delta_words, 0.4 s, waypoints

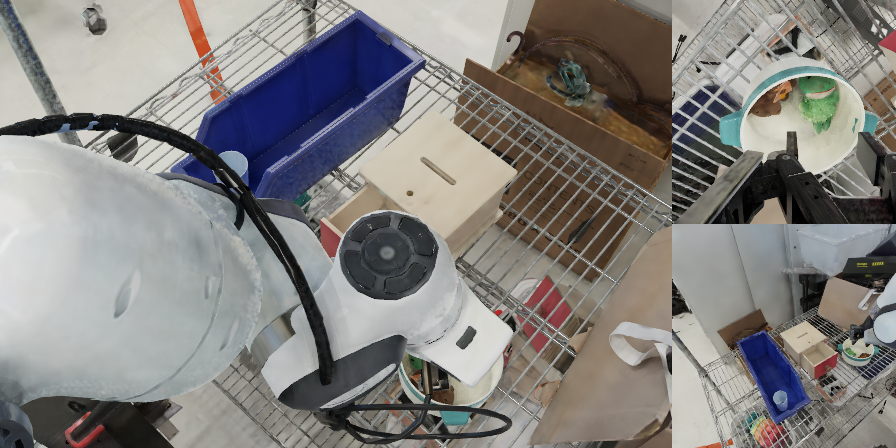R 114 794 328, 22 95 21, -9 -19 98, 46. Camera 903, 0 86 52, 100 0 0

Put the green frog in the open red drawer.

R right 20 down 87 away 18 tipaway 1 cw 4 tipleft 2 close 1
